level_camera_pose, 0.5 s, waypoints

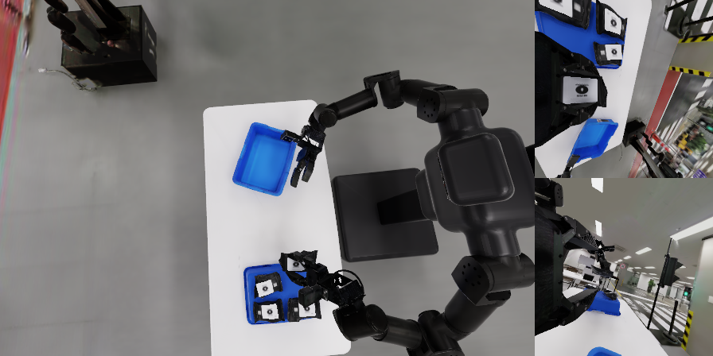R 118 1029 210, -30 -14 -94, -34 94 -3, 91. L 77 1038 -80, -64 71 29, -1 -38 92, 60. Camera 1282, 0 97 23, 100 0 0
R530757303470486406466594497091 L519759230436571529499462592060

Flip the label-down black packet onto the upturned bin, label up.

R530757302470486406466594497090 L524781210443582496491498600020
